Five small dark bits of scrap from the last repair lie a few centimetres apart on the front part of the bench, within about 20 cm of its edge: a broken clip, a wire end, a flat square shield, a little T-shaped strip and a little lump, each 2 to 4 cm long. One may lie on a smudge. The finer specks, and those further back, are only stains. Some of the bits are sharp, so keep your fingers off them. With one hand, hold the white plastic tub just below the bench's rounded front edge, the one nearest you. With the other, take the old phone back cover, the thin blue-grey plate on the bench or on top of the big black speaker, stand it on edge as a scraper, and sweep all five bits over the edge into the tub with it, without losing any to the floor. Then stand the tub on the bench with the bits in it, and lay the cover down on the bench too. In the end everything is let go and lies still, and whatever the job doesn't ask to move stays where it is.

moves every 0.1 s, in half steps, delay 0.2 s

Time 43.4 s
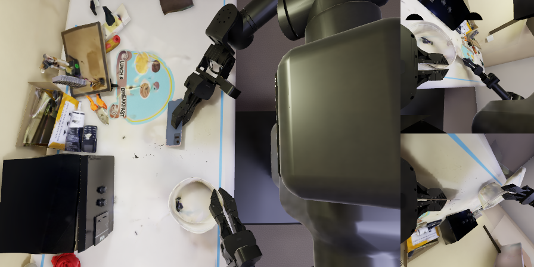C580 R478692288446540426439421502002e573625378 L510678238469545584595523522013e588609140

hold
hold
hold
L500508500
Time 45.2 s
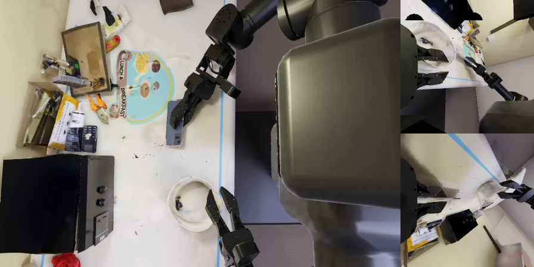C580 R478692289446540426438421502013e574624378 L510680238469545584595524522031e587610140

R528496504 L509458489
R539496508 L513450477
R543494509 L516448465
R533478512 L521452447
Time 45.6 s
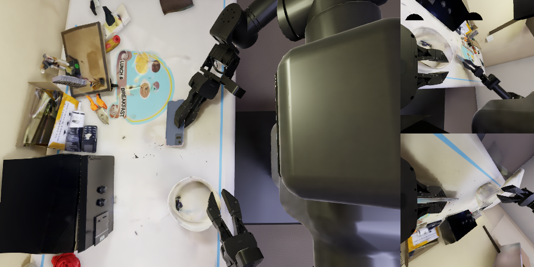C580 R484692290445540426439421503013e576621379 L512672235469545584595524522031e592604141

R523466513 L522458432
R507452514 L520468431
R499448514 L518476431
R495456510 L513484451
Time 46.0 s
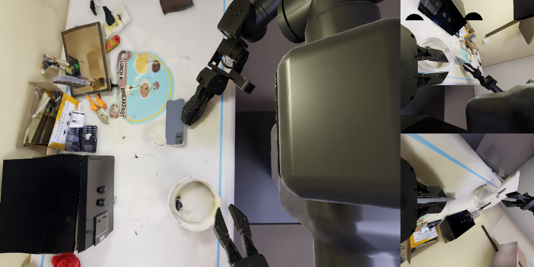C580 R487685292446540426438421503013e579614381 L516663223469544584595524522031e599595144

R497470508 L508492465
R498484504 L505496484
R500494500 L502500494
hold
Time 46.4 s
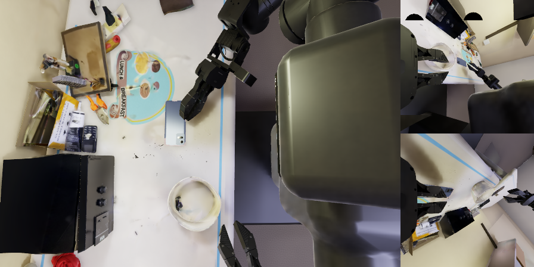C580 R486680294446540426438421503013e580611383 L518661217469545584594524522031e602591146

hold
hold
hold
hold
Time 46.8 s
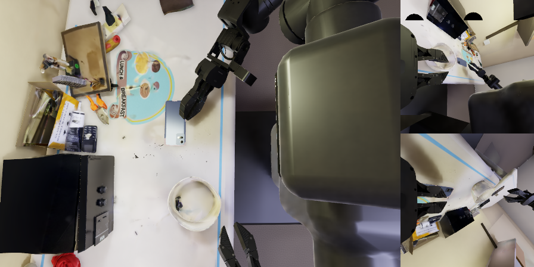C580 R486680294446540426438421503013e580610383 L518661217469545584594524522031e602591146

hold
hold
hold
hold
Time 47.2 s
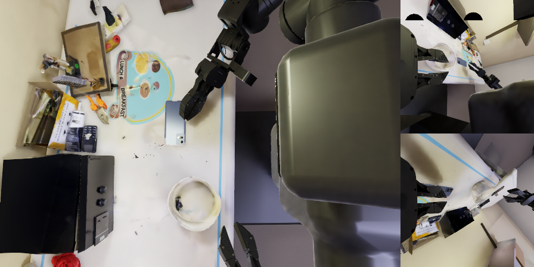C580 R486680294446540426439421502013e580610383 L518661217469545584595524522031e602591146

hold
hold
hold
hold
